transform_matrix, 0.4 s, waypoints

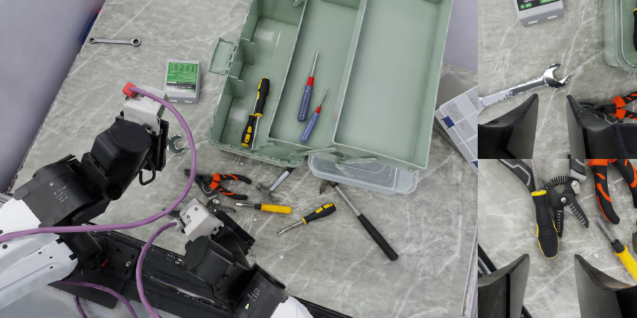R 132 33 70, 36 44 -82, 88 -44 15, 46. L 274 221 161, 76 3 -65, 3 -100 -1, 29. Camera 160 16 763, 20 6 -98, 33 -95 1
right matrix: 0.295 0.884 0.362 0.132 0.780 -0.442 0.443 0.033 0.552 0.152 -0.820 0.070; gripper: 0.046
left matrix: 0.653 0.029 0.756 0.274 0.009 -1.000 0.030 0.221 0.757 -0.013 -0.653 0.161; gripper: 0.029

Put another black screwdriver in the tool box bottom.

right matrix: 0.304 0.875 0.377 0.137 0.775 -0.457 0.437 0.043 0.554 0.159 -0.817 0.039; gripper: 0.047
left matrix: 0.654 0.025 0.756 0.273 0.010 -1.000 0.024 0.219 0.757 -0.009 -0.654 0.162; gripper: 0.030
